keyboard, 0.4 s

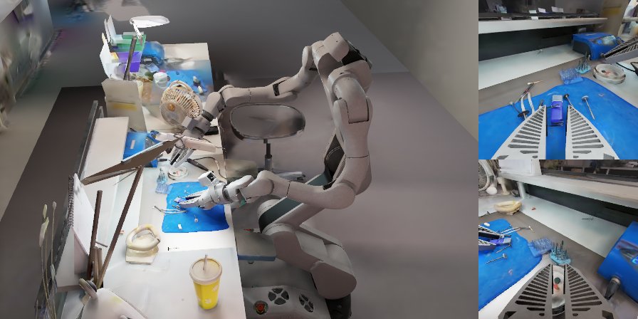R -284 1190 1709, -55 58 -60, -74 -1 68, 20. L -217 1225 1489, -74 52 41, 49 0 87, 35. Camera 1246, 0 56 83, 100 0 0

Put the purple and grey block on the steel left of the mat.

R> r1 L> x1
